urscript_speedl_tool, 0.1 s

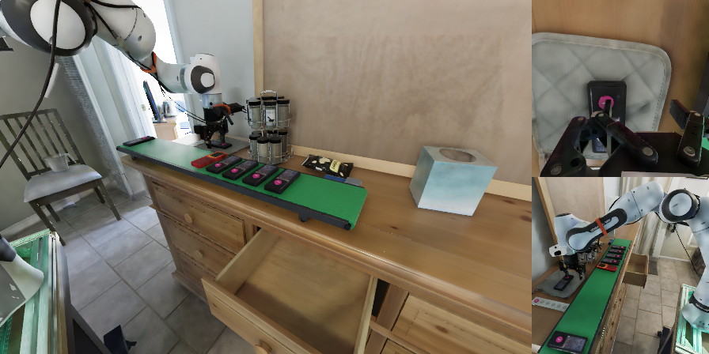R -230 301 881, -3 100 0, -53 -1 -85, 80. Camera 335, -2 47 88, 100 4 0

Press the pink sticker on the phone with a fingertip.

speedl(in_tool([0.004, -0.002, 0.002, -0.01, -0.03, 0.01]), a=5)
rq_move(23)
